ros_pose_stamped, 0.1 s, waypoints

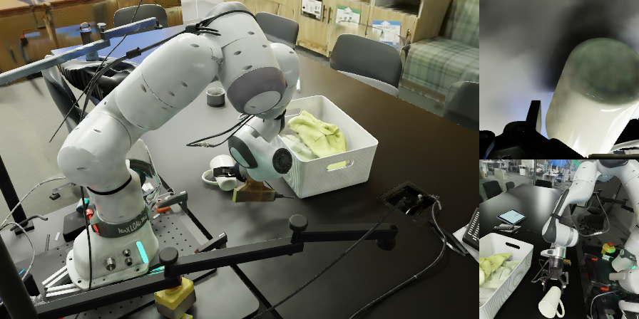R 406 191 51, -3 77 -63, -94 20 29, 89. Camera -144 -734 879, 44 69 -58, 84 -54 0
pose: {position: {x: 0.4061, y: 0.1909, z: 0.0511}, orientation: {x: -0.519, y: 0.740, z: 0.360, w: 0.234}}
gripper: {position: 0.0894}

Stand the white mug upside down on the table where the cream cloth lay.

pose: {position: {x: 0.3983, y: 0.2012, z: 0.0365}, orientation: {x: -0.526, y: 0.728, z: 0.367, w: 0.240}}
